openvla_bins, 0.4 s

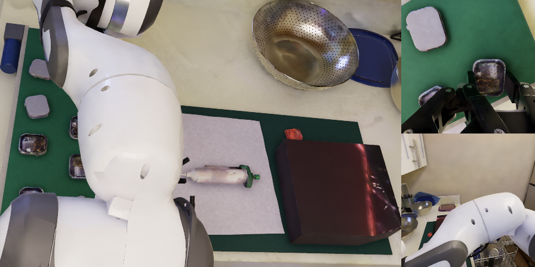R -217 -155 992, -39 44 81, 40 -71 58, 39. Camera 859, 25 -51 -82

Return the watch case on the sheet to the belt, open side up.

127 129 128 128 127 128 1
